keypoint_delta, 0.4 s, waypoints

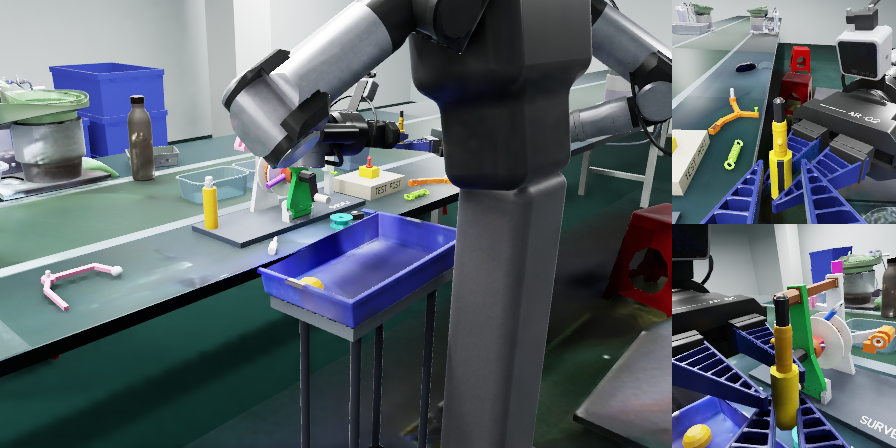R 133 283 1332, -100 -2 -4, -5 12 99, 16. L 137 261 1329, 67 11 73, 74 -7 -67, 30. Camera 473, 0 33 94, 100 -1 0

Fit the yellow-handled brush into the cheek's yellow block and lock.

R500501500500502516501498485 L466495463503499497496499503
